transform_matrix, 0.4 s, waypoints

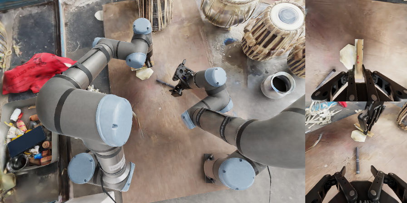R 425 -79 50, 21 47 -86, 91 -40 0, 85. L 550 69 35, -4 -1 -100, 94 33 -4, 26. Camera 82 -3 968, 26 4 -97, 3 -100 -3
right matrix: 0.348 0.914 0.207 0.425 0.785 -0.405 0.469 -0.079 0.513 0.000 -0.859 0.050; gripper: 0.085
left matrix: -0.332 0.943 -0.035 0.550 0.943 0.331 -0.011 0.069 0.001 -0.037 -0.999 0.035; gripper: 0.026

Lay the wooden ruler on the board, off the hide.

right matrix: 0.348 0.914 0.208 0.422 0.785 -0.405 0.468 -0.085 0.512 0.000 -0.859 0.061; gripper: 0.088
left matrix: -0.332 0.943 -0.019 0.573 0.943 0.332 -0.003 0.077 0.003 -0.019 -1.000 0.032; gripper: 0.000
